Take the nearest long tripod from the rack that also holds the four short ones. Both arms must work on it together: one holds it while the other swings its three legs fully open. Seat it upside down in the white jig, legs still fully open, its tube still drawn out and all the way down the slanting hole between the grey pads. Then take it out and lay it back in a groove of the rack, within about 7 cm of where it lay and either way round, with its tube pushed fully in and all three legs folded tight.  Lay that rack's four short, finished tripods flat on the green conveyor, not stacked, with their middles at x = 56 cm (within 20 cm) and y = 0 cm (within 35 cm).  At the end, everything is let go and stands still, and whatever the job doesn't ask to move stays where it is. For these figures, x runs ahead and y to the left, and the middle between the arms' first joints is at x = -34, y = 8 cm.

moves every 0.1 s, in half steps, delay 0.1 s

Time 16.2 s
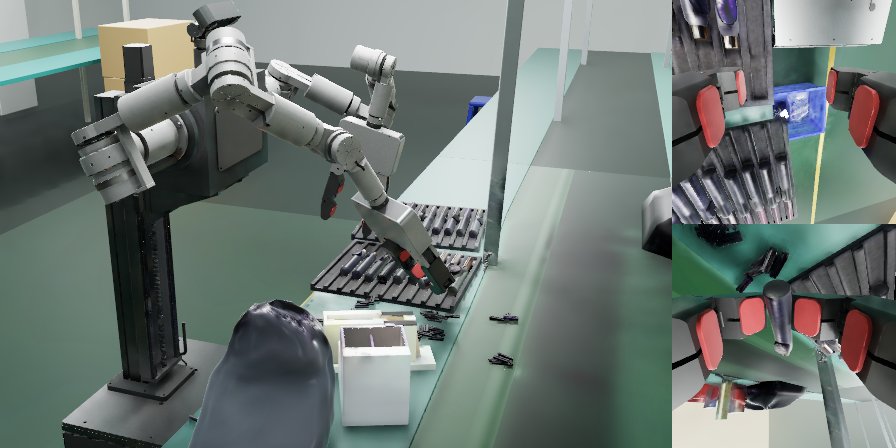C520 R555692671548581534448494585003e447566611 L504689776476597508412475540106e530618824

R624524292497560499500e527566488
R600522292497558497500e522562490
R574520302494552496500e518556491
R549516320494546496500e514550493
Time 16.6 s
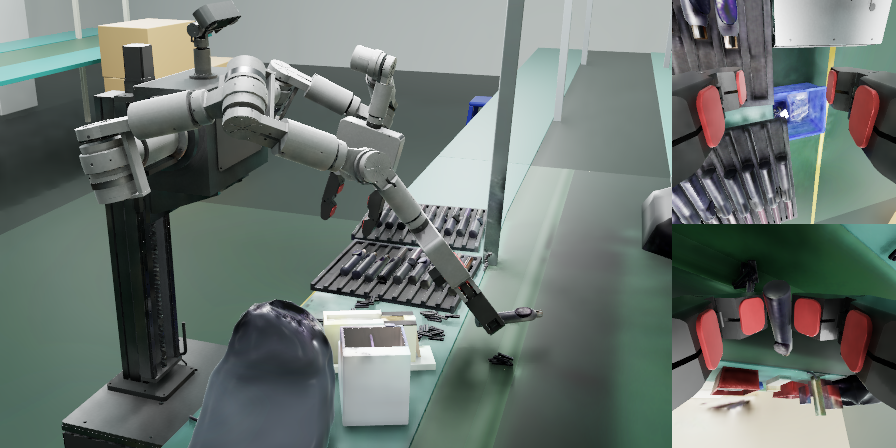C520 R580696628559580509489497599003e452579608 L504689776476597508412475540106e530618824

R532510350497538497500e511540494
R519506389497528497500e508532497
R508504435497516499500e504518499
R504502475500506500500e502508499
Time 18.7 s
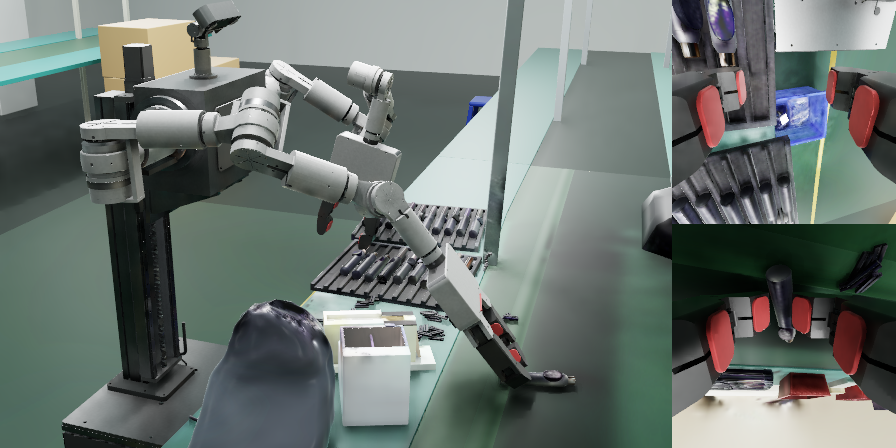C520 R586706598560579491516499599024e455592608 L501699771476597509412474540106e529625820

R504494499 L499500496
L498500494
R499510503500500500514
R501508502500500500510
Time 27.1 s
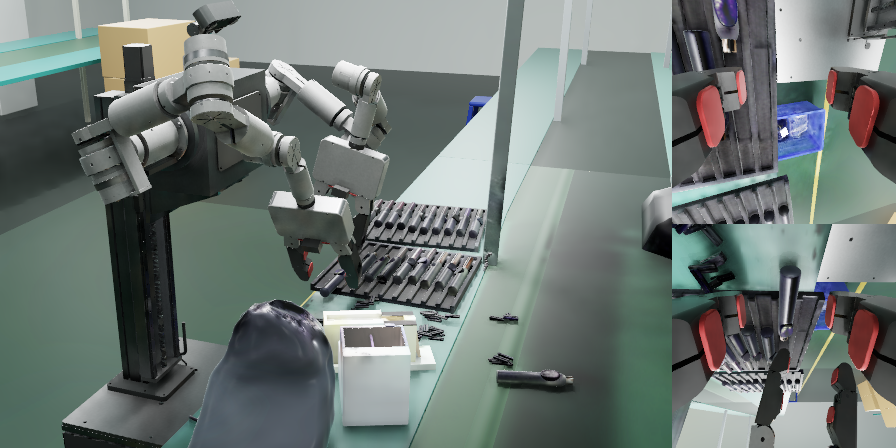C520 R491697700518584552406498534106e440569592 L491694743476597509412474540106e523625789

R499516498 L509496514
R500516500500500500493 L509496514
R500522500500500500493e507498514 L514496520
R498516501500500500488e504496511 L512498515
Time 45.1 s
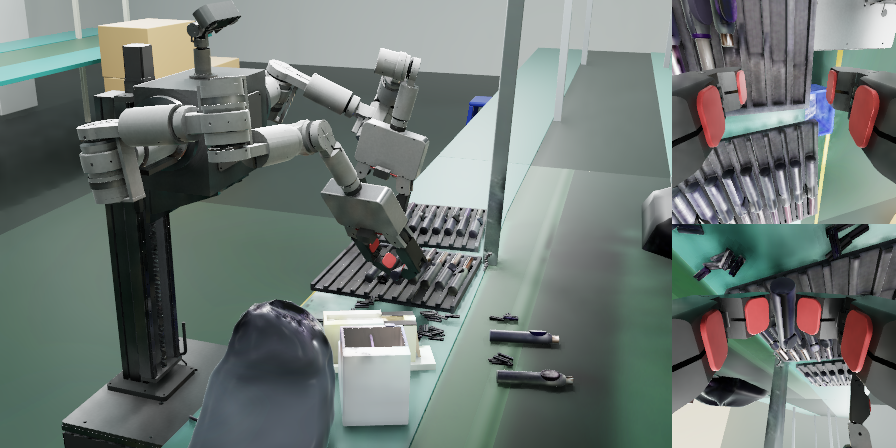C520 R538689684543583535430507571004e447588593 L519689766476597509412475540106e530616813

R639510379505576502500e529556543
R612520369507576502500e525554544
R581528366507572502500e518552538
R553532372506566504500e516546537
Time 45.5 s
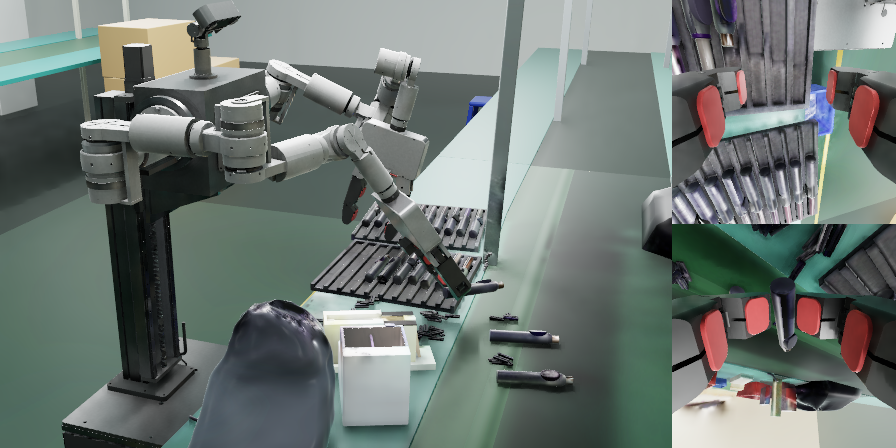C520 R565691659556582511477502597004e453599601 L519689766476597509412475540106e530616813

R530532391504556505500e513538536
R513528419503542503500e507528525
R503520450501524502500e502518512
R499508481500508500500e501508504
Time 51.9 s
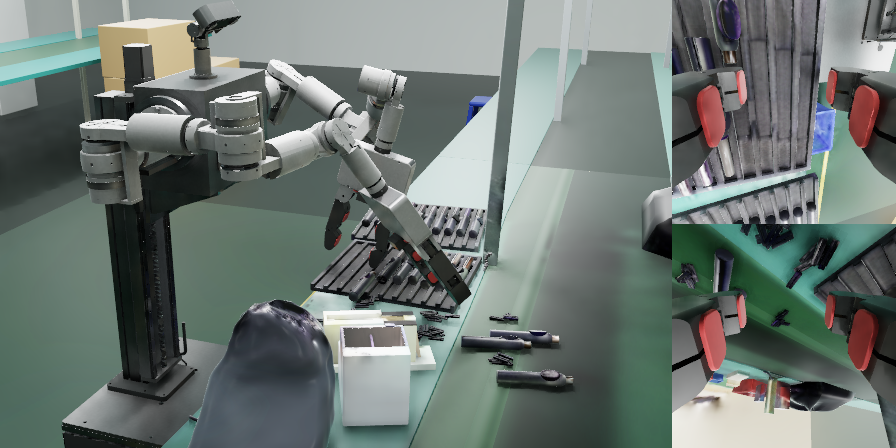C520 R555688665555582516461509592106e450595596 L507695734476597509412475540106e522618784

R383514605490426497500e476458468
R372518592492432496500e473458467
R368518574495440498500e473462472
R375514559497448499500e474466475
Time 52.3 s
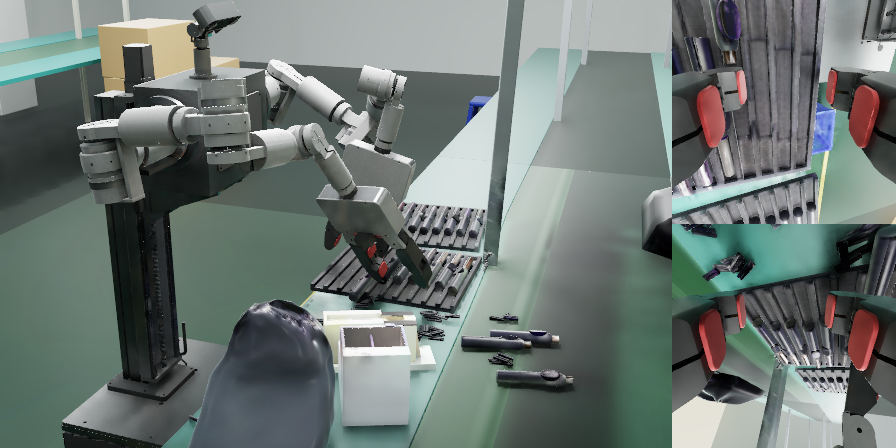C520 R530691686543583536421515559106e446587590 L507695734476597509412475540106e522618784

R394512543500458500500e477472479
R419508530502470499500e482480485
R452504515502484499500e488488490
R482500504e497496497
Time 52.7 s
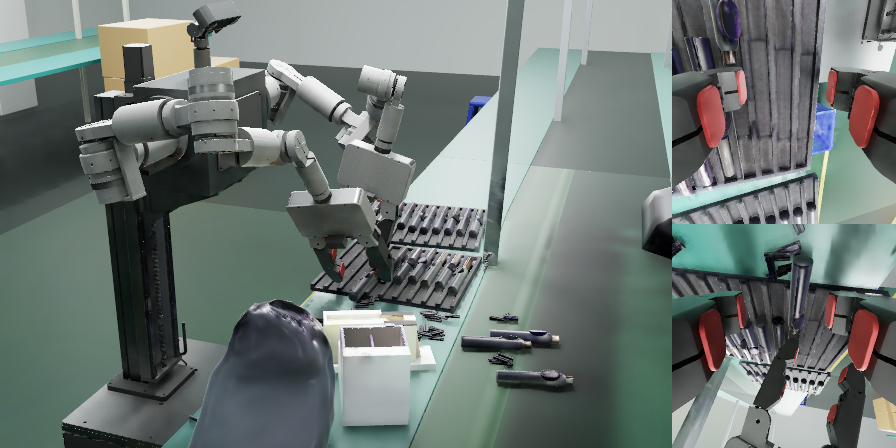C520 R509693695532583546408516535106e442582586 L507695734476597509412475540106e522618784

hold
hold
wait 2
R500506500499500496493 L506498511
R499514498497500492493 L511494519
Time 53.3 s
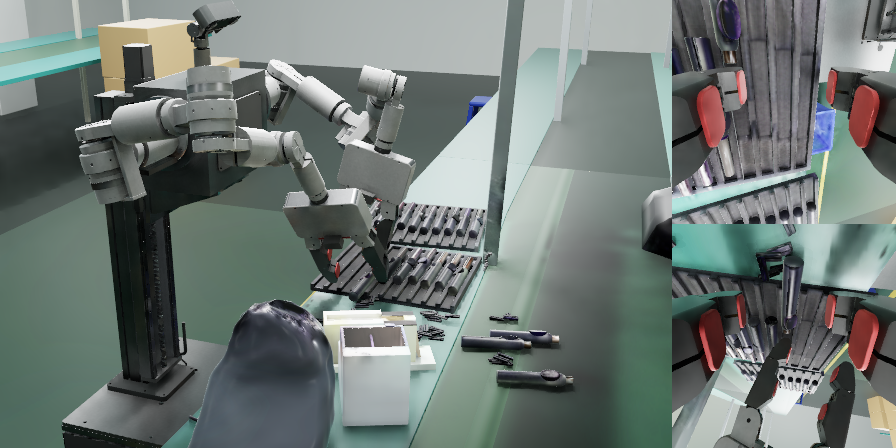C520 R508693695531583547407516534096e441581586 L507695734476597509412475540106e522618784

R497514497497500492487 L511496519
R499512498498500494487 L511496519
R499514498498500494487 L513496523
R499514498498498494487 L512496521
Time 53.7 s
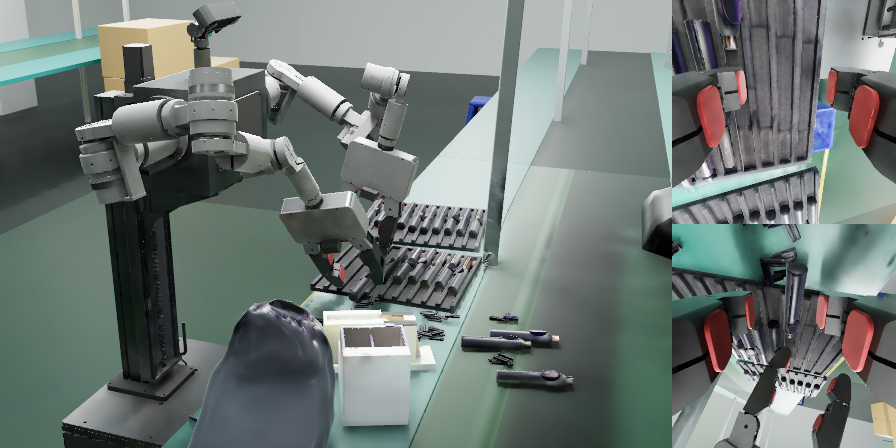C520 R509696694536582545408521534060e441582586 L509694738476597509412475540106e523618787

R499514498499498498496 L512496521
R500516500500500500487e505498507 L513496523
R498514501500500500520e505496509 L511498519
R498512501500500500487 L511498519
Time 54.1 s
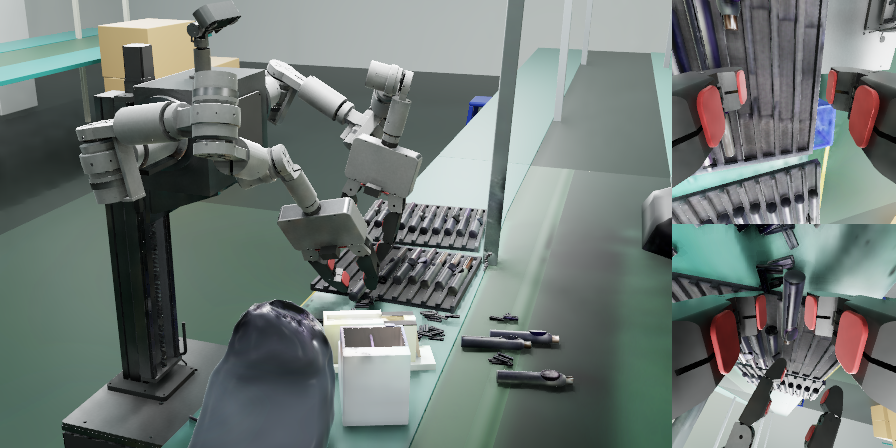C520 R508700693536582545408522533042e442583586 L512693742476597509412475540106e525619791

R501512502500500500518 L513496523
R501512502500500500495 L512498521
R498512501500500500513 L512498521
R500512500 L513498523
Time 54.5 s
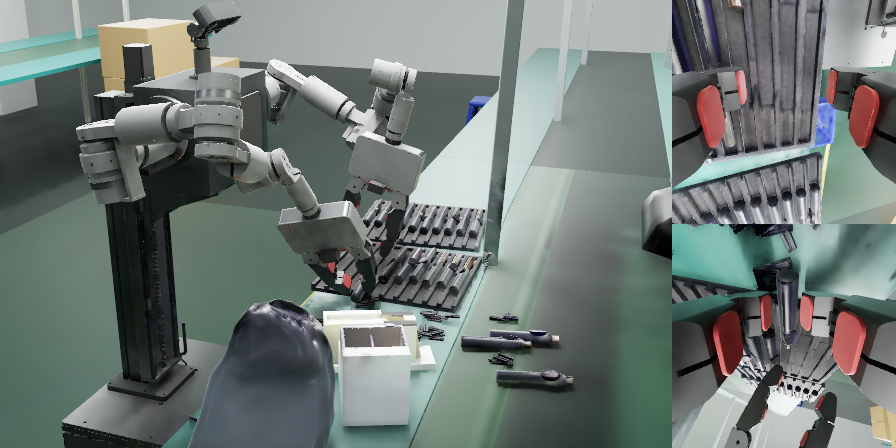C520 R508701694537582545408523533044e442584586 L514693746476597508412475540106e526619794

R500510500 L511498519
R500506500500500500487 L511498519
R500504500500500500487e502492506 L513498523
R500504500500500500495e502490506 L511498519
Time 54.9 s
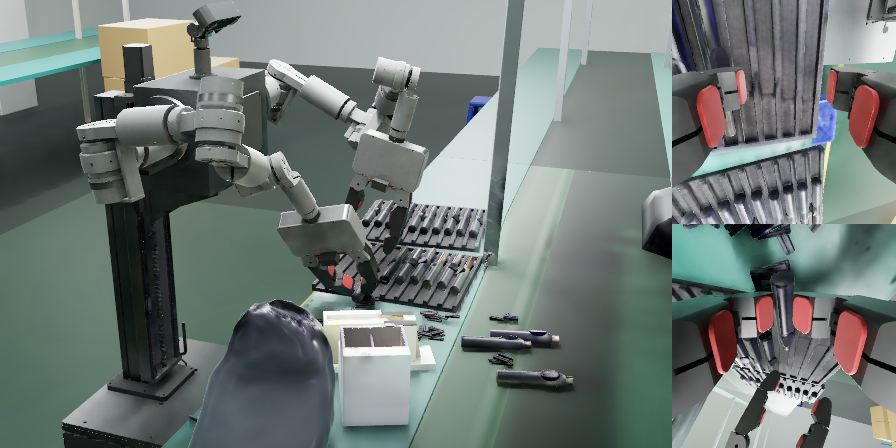C520 R508703694537581545408523533016e443586586 L517692750476597508412475540106e527619797

R500502500500500500487 L511498519e508488521
R500500500500500500493 L513498523e509488524
L511498519
R501502502 L511500517
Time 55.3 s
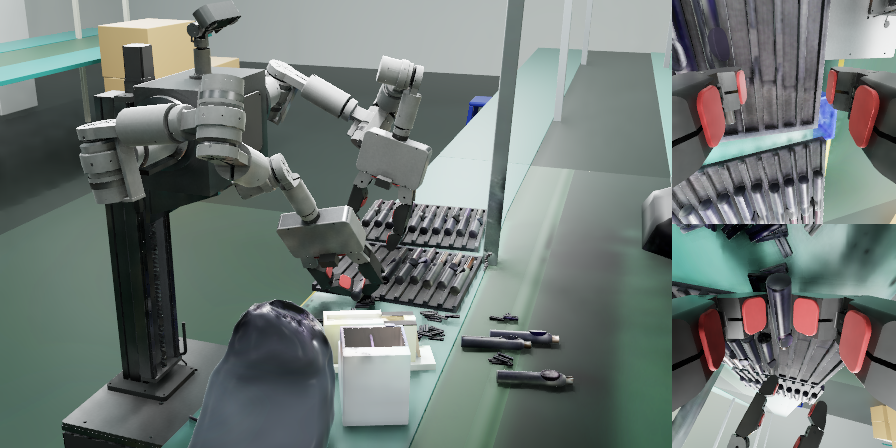C520 R507704694536582545408522533003e443585587 L519692755476597509412474540106e528618802

L513500523
L511500519
R501502502 L511498517
R503504501 L512498521
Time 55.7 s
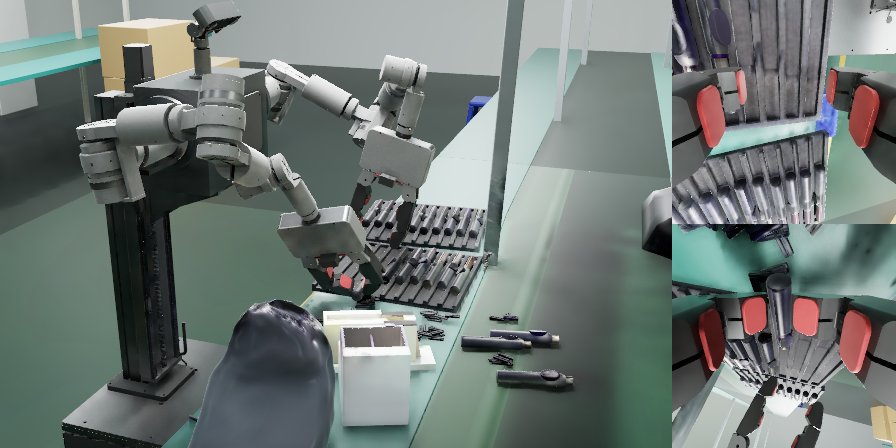C520 R508704694536582545408523533003e443585587 L522692759476597509412475540106e529618805

L509500518
R503496501e501484508 L509500518
R501490502e499478509 L512500521e504488522
R500488500 L515500524e505488526
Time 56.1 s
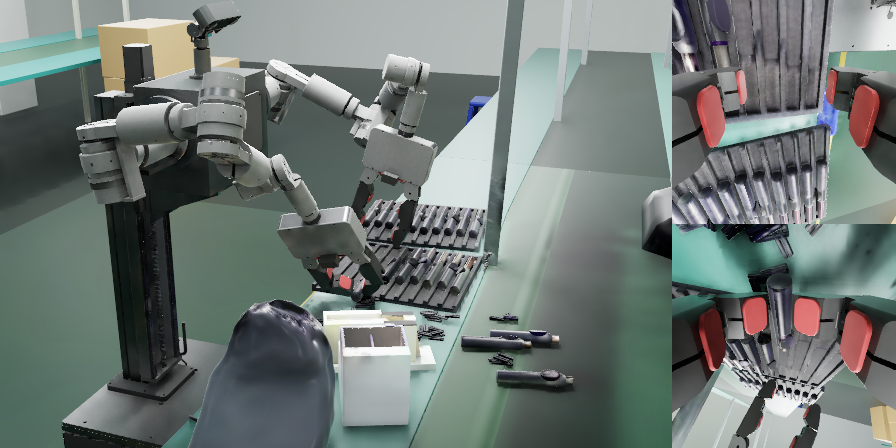C520 R508704694536582545408523533003e443584588 L524692763476597509412475540106e530617809

R500490500 L515500524
R500490500 L515502524
R501490502 L512500521
R501486502 L512500521
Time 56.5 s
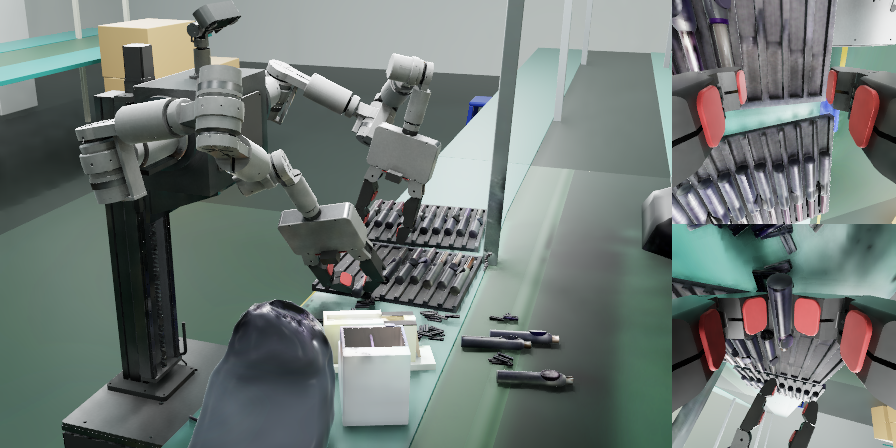C520 R508702694536582545408523533003e443581588 L527692767476597509412475540106e530616813

R500484500 L511502519
R500484500 L511502517
R500486500 L511502517
R500486500e496476508 L510502516
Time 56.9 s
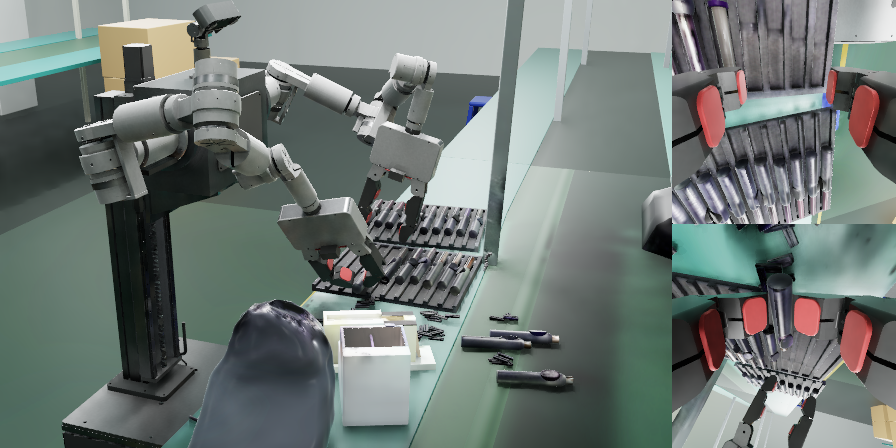C520 R508699694536582545408523533003e442578588 L529692771476597508412475540106e530616816

R500488500e497476510 L509502514
R501490502 L509502512
R501490502 L506502511
R500492500 L506502511
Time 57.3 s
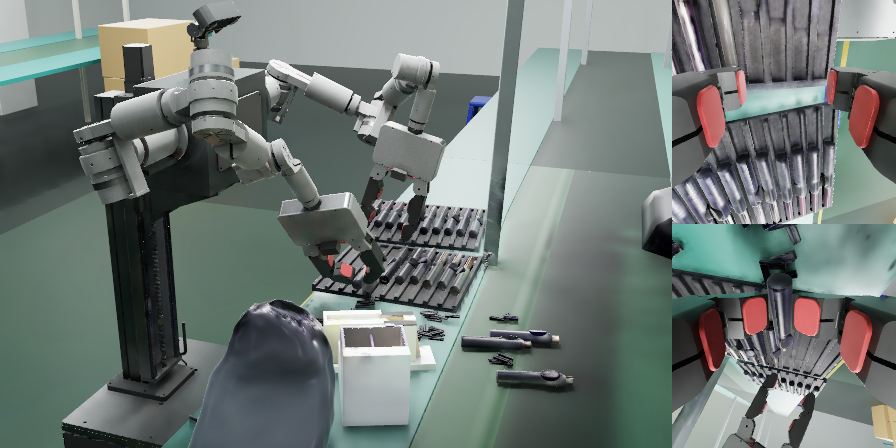C520 R508696694537582545409523534003e441575589 L531692774476597508412475540106e530616818

R500492500 L506502511
R500494500 L505500507
R500486500 L505488507e503482508
R500476500 L503478509e503476508
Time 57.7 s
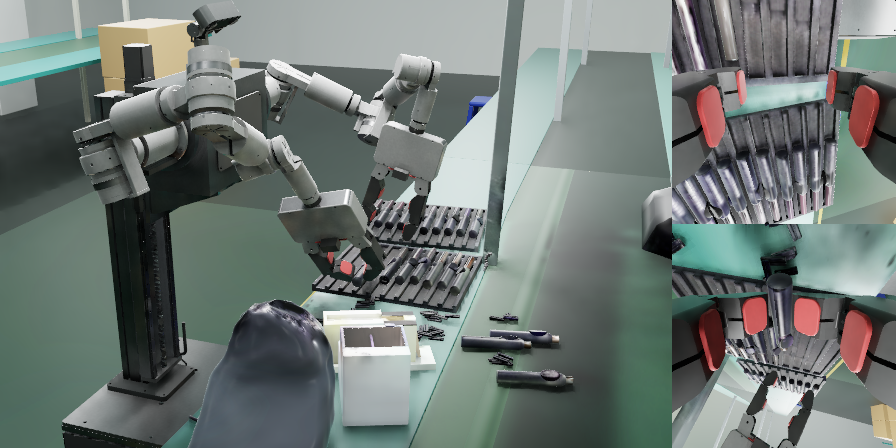C520 R508694694536582545408523533003e440573590 L532692776476597509412475540106e530616820

R500474500 L503476509
R500486500e495480508 L501488504
Re498488507
hold
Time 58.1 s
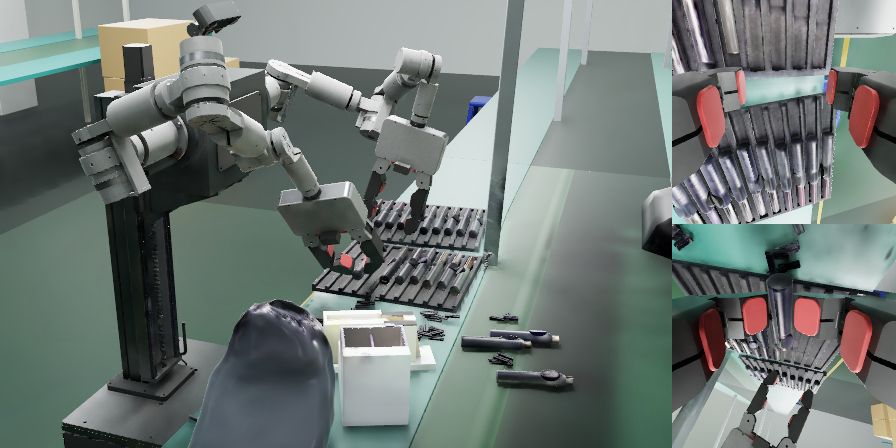C520 R508690694536582545408523533003e439569590 L533689777476597509412475540106e531613821

hold
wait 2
R508502499500502500500e504502505
R534502494500510500500e510506511
R567500484500520500500e520512518
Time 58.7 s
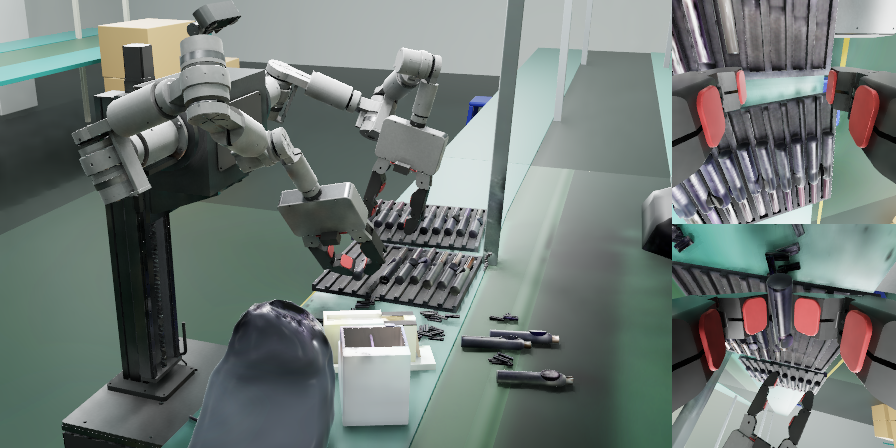C520 R510691693537582544409523535003e439569591 L533689777476597509412475540106e531613821

R594500476501530502500e527518526
R614502469501538502500e532524535
R627502464503544503500e537528544
R633502457507550502500e537532548
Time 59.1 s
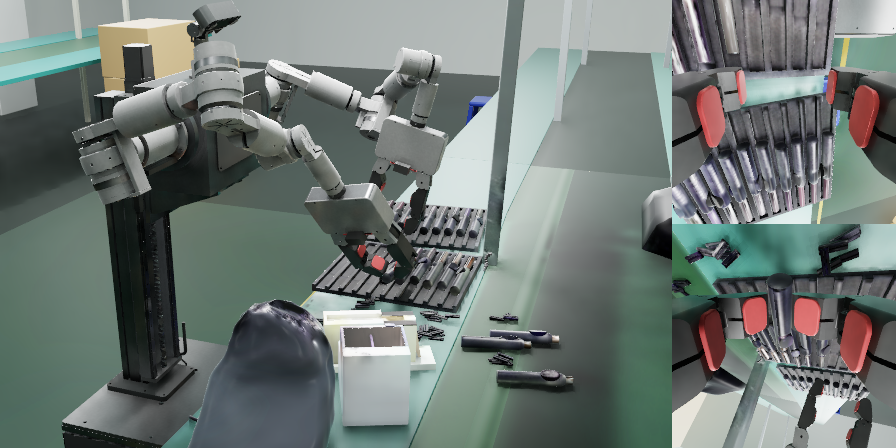C520 R531690688546582535420522556003e445573597 L533689777476597509412475540106e531613821

R631502452510556503500e536538553
R620504445510558503500e536542557
R608506441510560505500e533542560
R589512440513560506500e530544564
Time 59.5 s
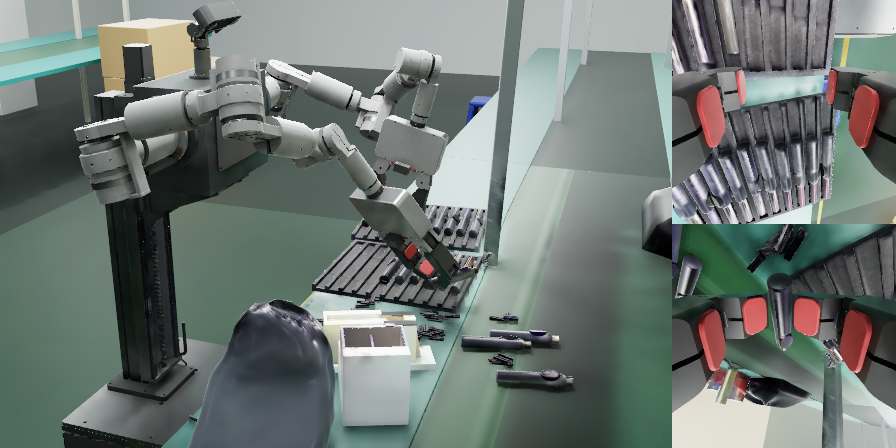C520 R559690677556581519449515585003e452581608 L533689777476597509412475540106e531613821

R570516440513560506500e524542559
R551522441512558504500e520540559
R534524447512552504500e513536553
R519524453510544505500e510530545
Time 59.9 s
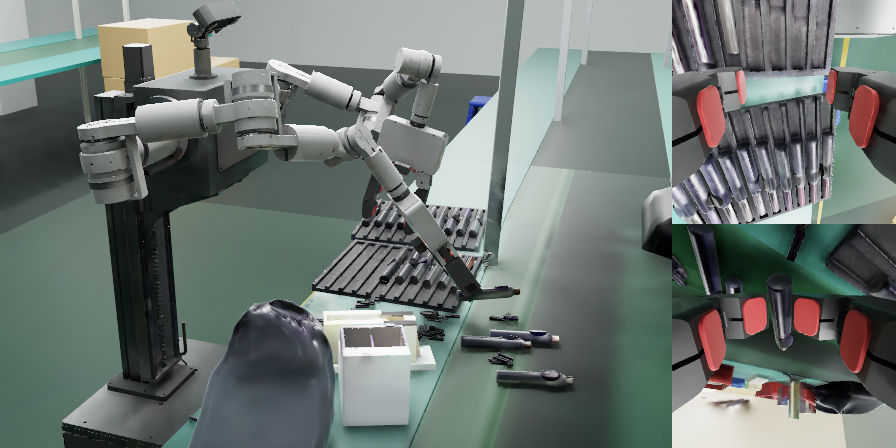C520 R573693664557582502490505599003e457589620 L533689777476597509412475540106e531613821

R506522459508538505500e506524538
R500518472508528504500e504518528
R498512484505516502500e501510515
R498504494500506500500e500504506
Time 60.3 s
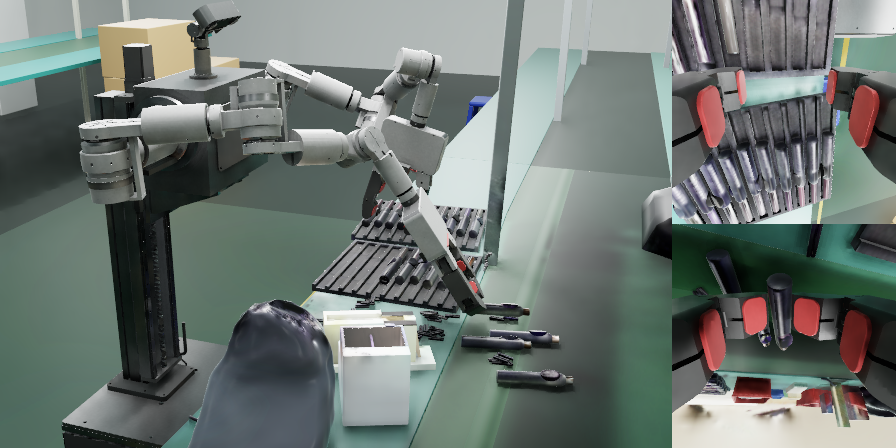C520 R575697656554584493514499599003e458594627 L533689777476597509412475540106e531613821

hold
hold
hold
hold
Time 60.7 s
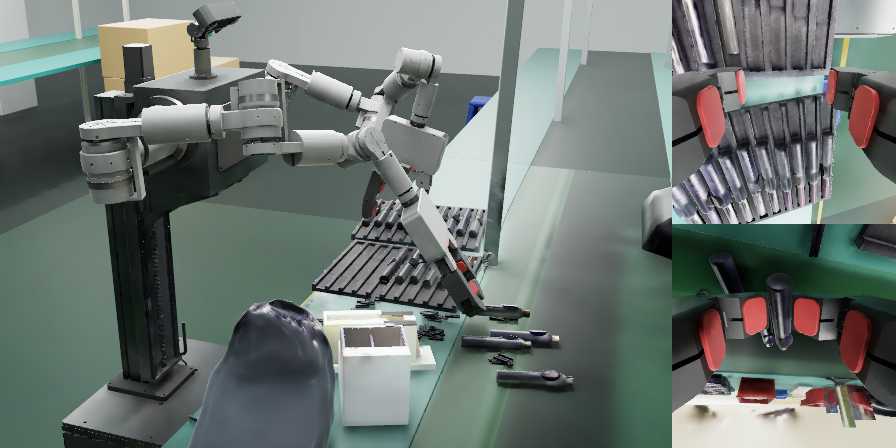C520 R575697656554583492516499599003e458594628 L533689777476597509412475540106e531613821

R500508500 L501512502
R500516500 L501524502
R500520500 L499528503
R502518499 L499528503
R500514500 L501522502
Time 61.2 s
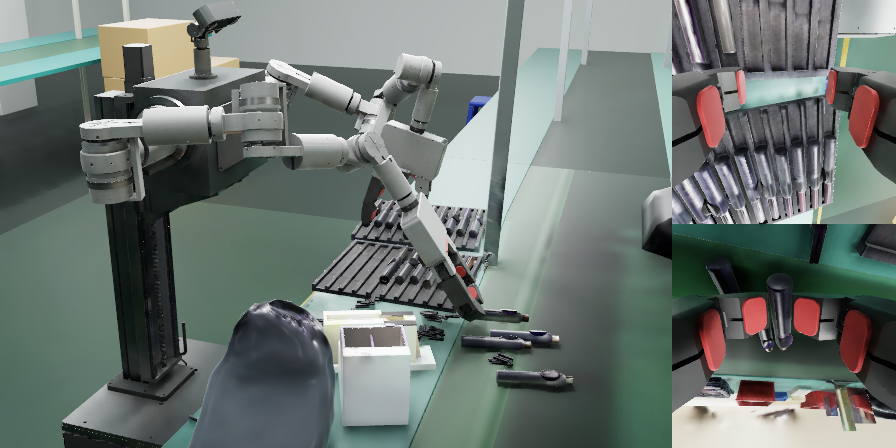C520 R574700656554584492516499599003e458596628 L532693778476597509412474540106e530615822

R500518500e502528495 L499518496
R500524500e502534495 L497520492
R500518500 L498514494
R500504500500500500520 L495504487
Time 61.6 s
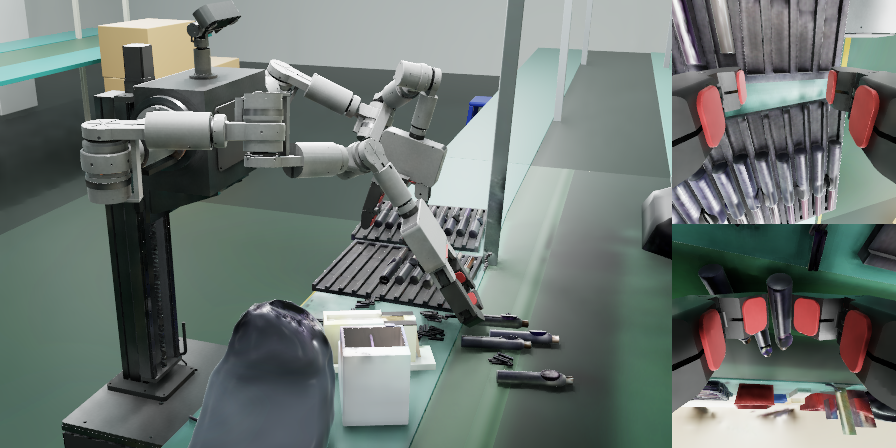C520 R574705657554584492516499599003e459600628 L532697777476597509412474540106e530618822

R500498500500500500520 L492500477
R500496500500500500509 L490500474
R500500500500500500506 L500500500
R500500500500500500509 L500500500
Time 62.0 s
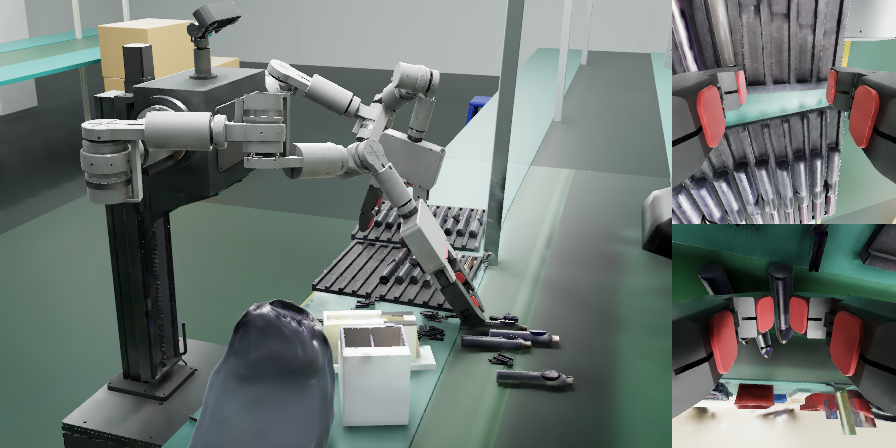C520 R575704656555583492515499599014e459600628 L531698774476597509412474540106e530618820

R504490494499500498512 L499500496
R503502497502502499510 L498500494
R501506497
hold
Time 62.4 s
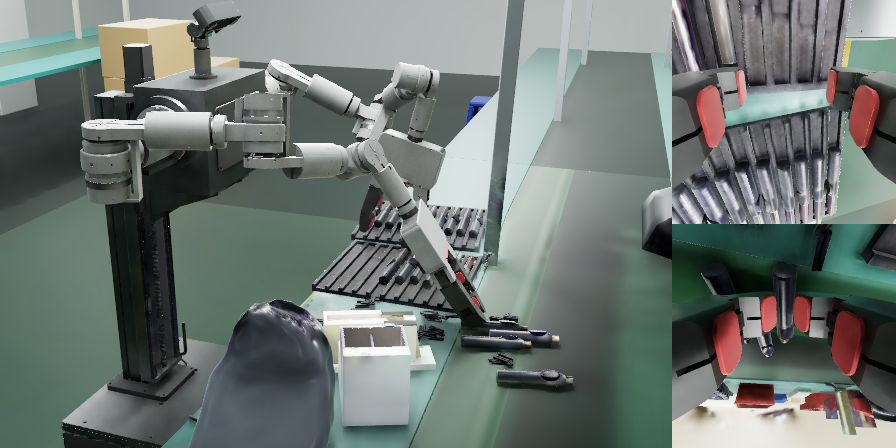C520 R575704656555583492515499599021e458600627 L531698774476597509412475540106e530618819

R500498500500500500520 L496502489
R500494500500500500527 L492504477
R500492500 L492504473
R498496501503502501506 L495504481
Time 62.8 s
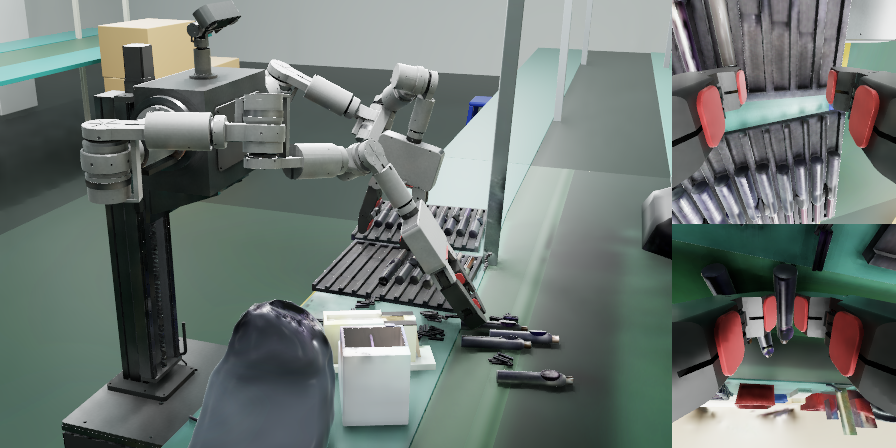C520 R575704656555583492515500599026e458601627 L529698771476597509412474540106e530619817

R500492500501502502527 L492502479
R500486500500500500506e499508498 L491500476
R498488501e499508492 L490500474
R500484500500500500524 L491500476
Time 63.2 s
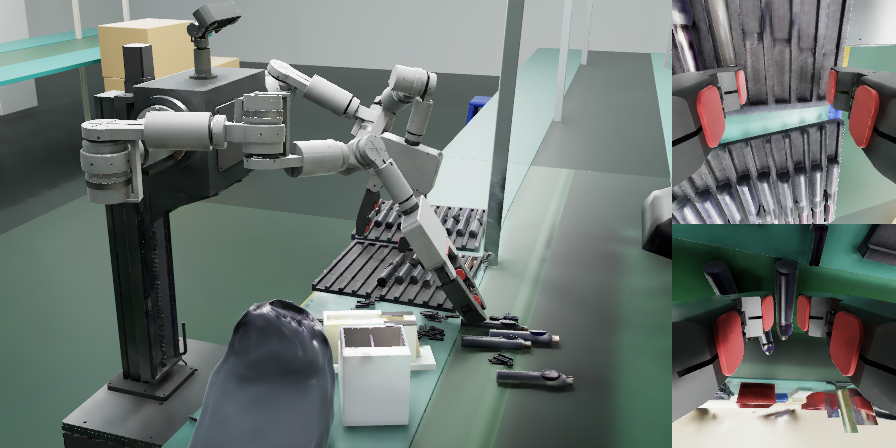C520 R575702656554584493516498599045e458600627 L528698766476597509412474540106e530619814

R499482498500500500511 L492500477
R500482500 L492500479e495508474
R500484500500500500513 L493500481e495510474
R500486500500500500540 L494500483
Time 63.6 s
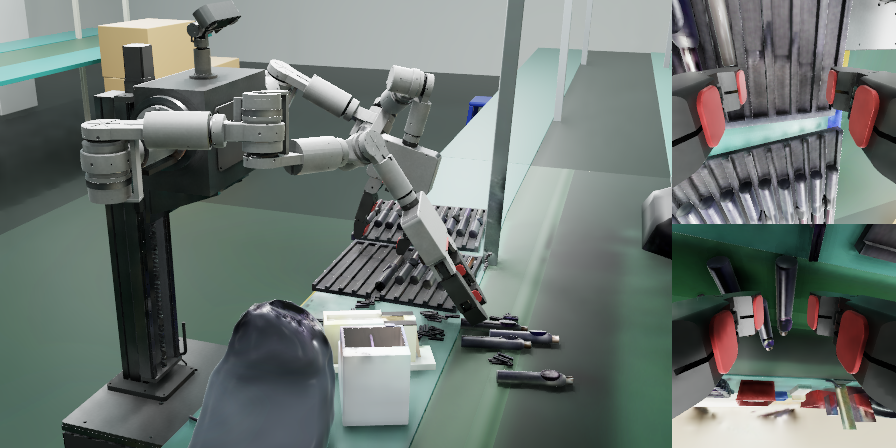C520 R574699656554584492516499599060e458599626 L526698762476597509412475540106e529619809

R500486500500500500540e500506500 L494500485
R499486498500500500516e500508500 L495500487
R501486497500500500505 L495500487
R500490500500500500507 L496500489
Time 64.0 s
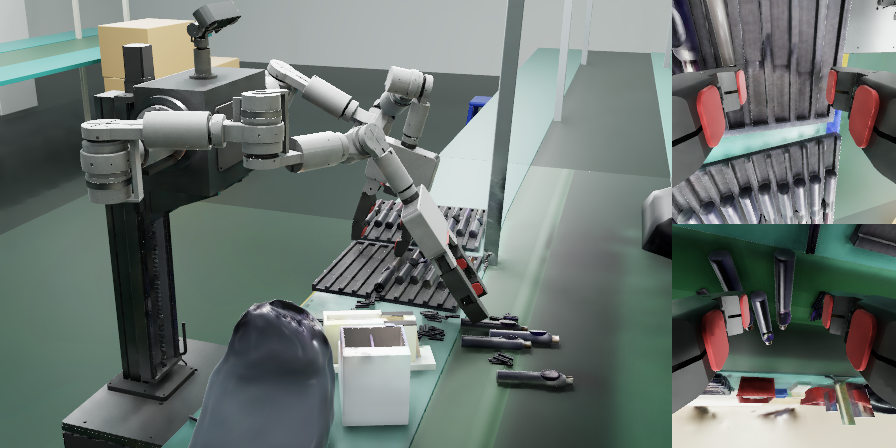C520 R575695656554584493516498599102e458599626 L525698759476597509412474540106e529620807

R500490500 L496500489
R500492500 L497500491
R500484500 L499490498
R500476500 L501480504
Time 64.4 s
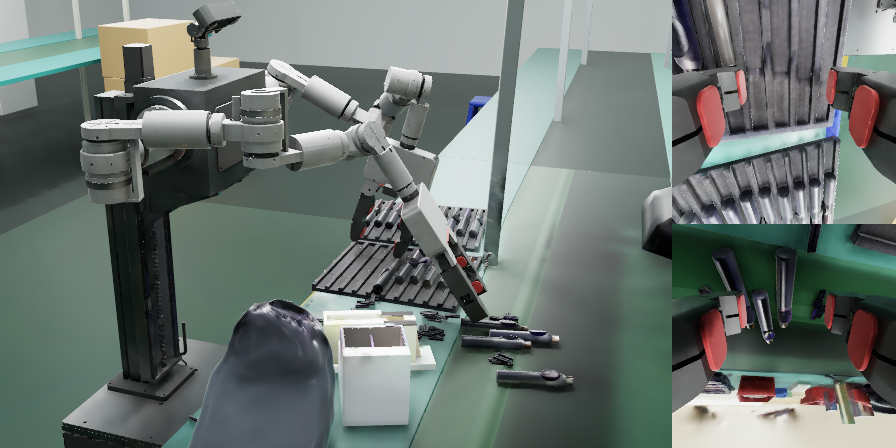C520 R574694656554584493516499599106e458598626 L524698757476597509412474540106e529619805

R500474500 L504478505
R500486500e500504504 L503488503
Re501510504
hold
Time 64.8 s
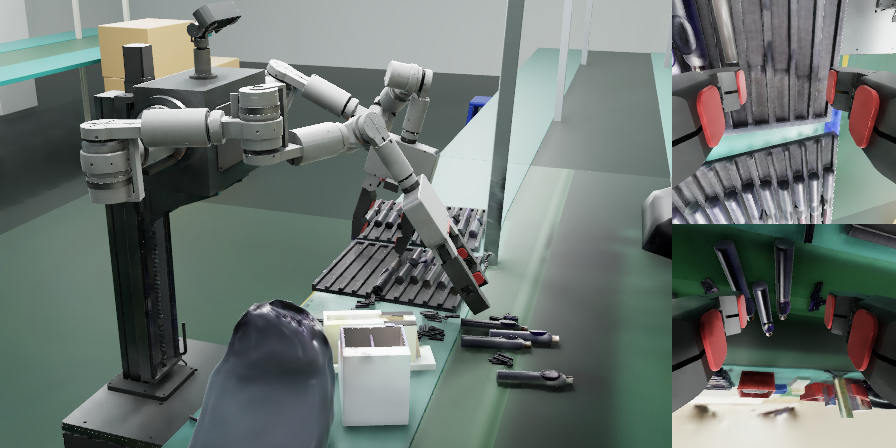C520 R575689656555583493516498599106e458597626 L525695757476597508412475540106e529617805

hold
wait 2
R499500503500498500500e500498500
R497496510498490501500e498494490
R494492519496478501500e497488474
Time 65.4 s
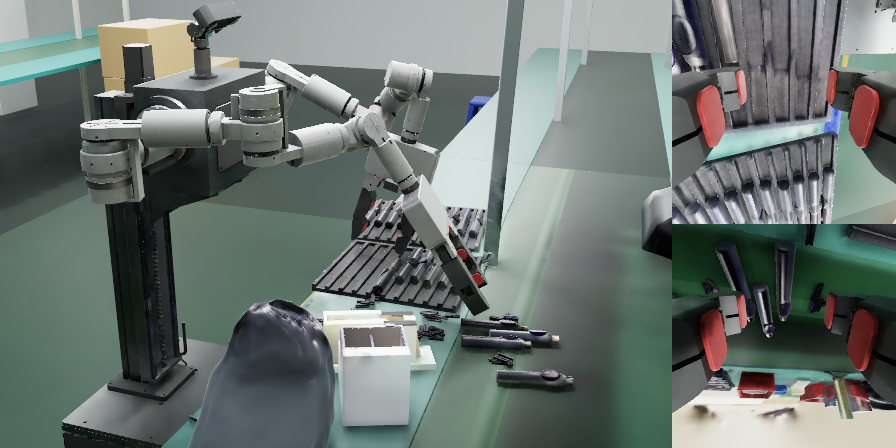C520 R574690656554584493514499599106e458597625 L525695758476597508412475540106e529617805

R489488528496466500500e493482453
R476488534496456500500e489476436
R458490537494450500500e483470430
R437494538494446502500e476466424
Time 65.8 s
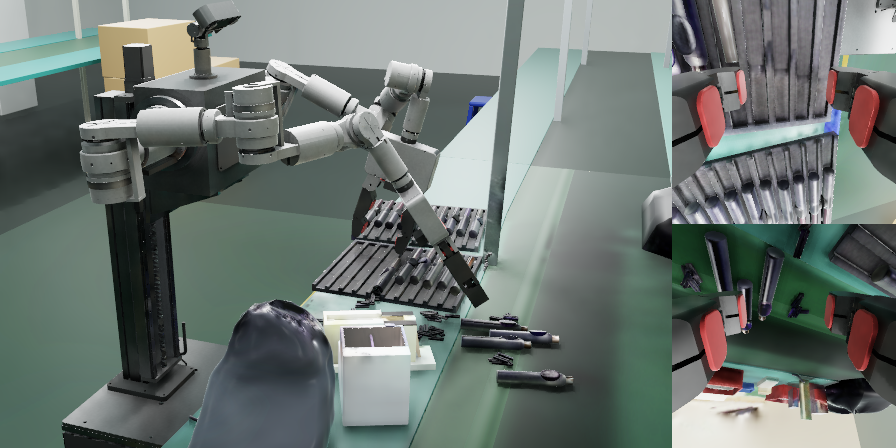C520 R571688662555584503492502600106e457594617 L525695758476597509412475540106e529617805

R416500537494442502500e470464419
R392506536495440504500e463464416
R370512535495440504500e454464417
R354512532499442503500e449464419
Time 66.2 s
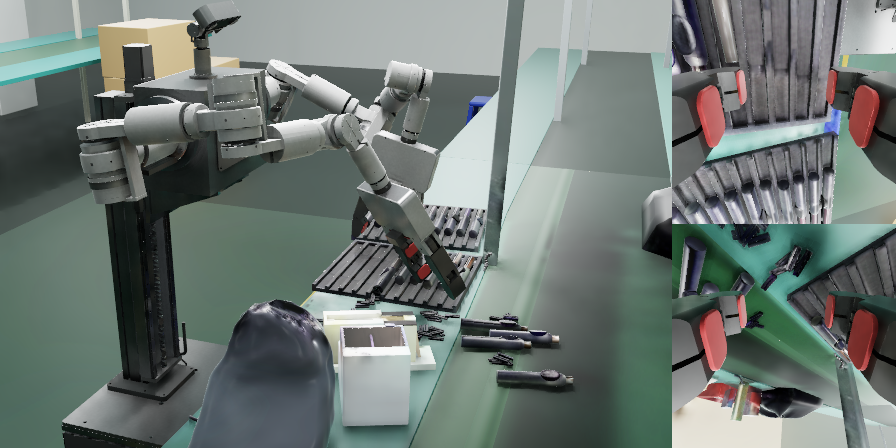C520 R550689671546586523446506584106e450586598 L525695758476597509412475540106e529617805

R340514529501446504500e441468421
R334512525504452505500e440472428
R332510525506456504500e440476437
R344504523508460504500e441480445
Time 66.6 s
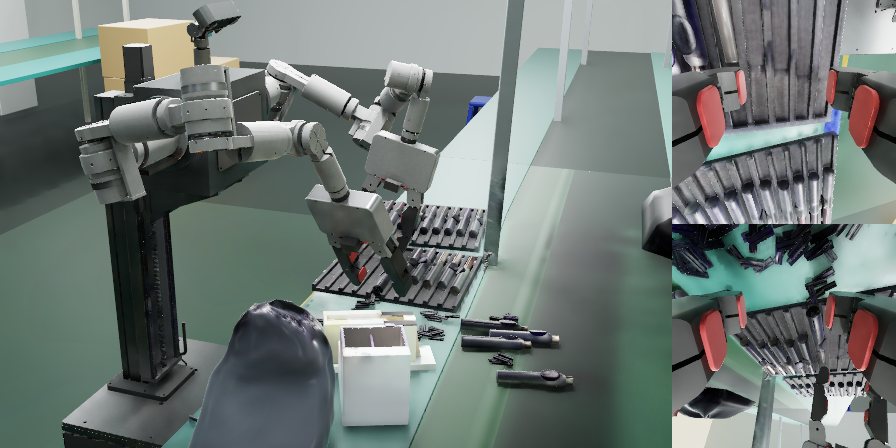C520 R521691677533586538420504560106e440581584 L525695758476597509412475540106e529617805

R362500523508468504500e447484455
R384498519508476504500e455488465
R412496515507482502500e465492475
R450498508504490500500e477496485
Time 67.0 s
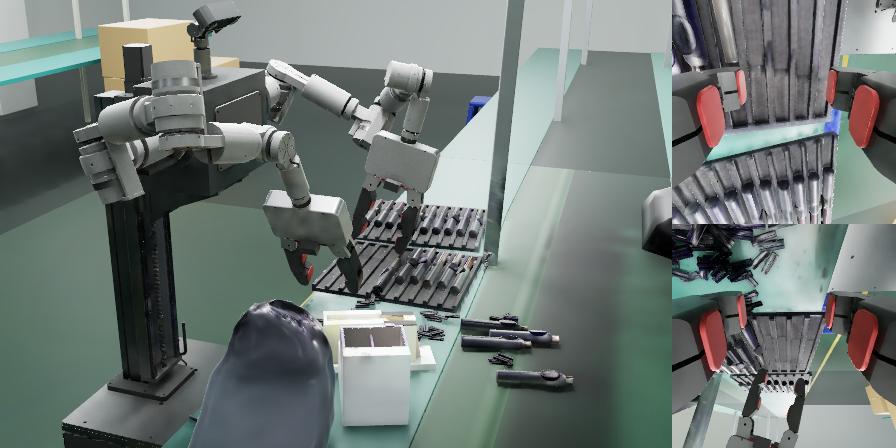C520 R489692682519585550407499537106e429577575 L525695758476597508412475540106e529617805

R482498502e492498495
R496498501
hold
hold
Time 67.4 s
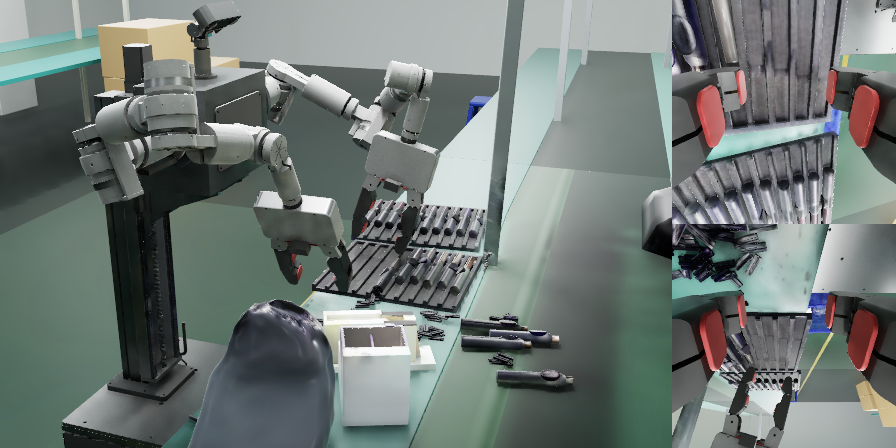C520 R485692683518584551406499534106e426576573 L525695758476597508412475540106e529617805

hold
L500494489499500498500
L501486480498500494500
L502484476497500492500
L502484476497500492500
L502484476497500492500
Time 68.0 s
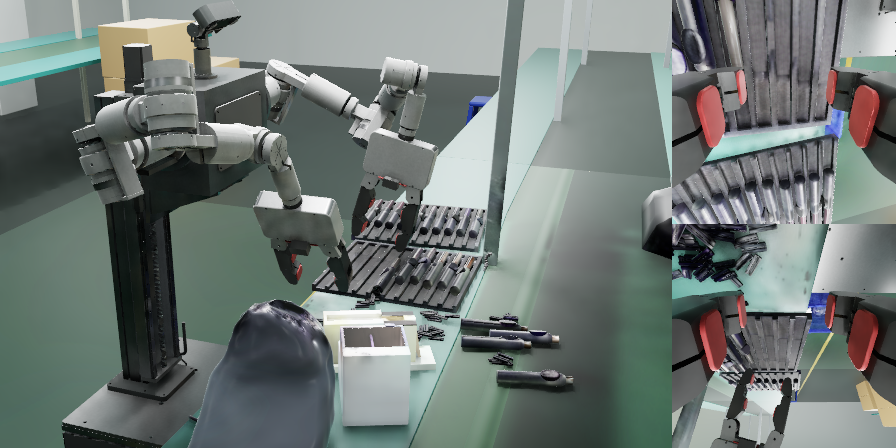C520 R485692683518584551406499534106e426576573 L525692754479598507411478540106e529616803

L502484478498500494500
L502492476499500496500
L500498470499500496500
L497502469499500496500e492510471
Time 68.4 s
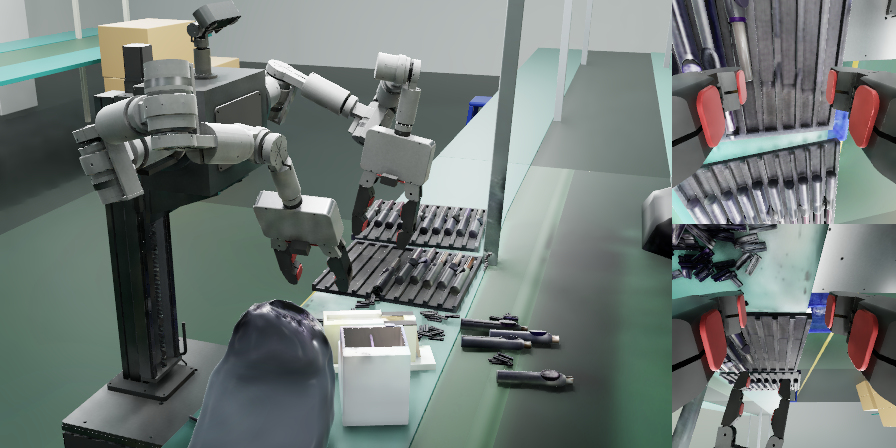C520 R485691683518584551406499534106e426576573 L525690749483598506411482541106e528614799

L498504471499500496500e490512472
L499504473499498496500
L499502473
L498502471499500496500
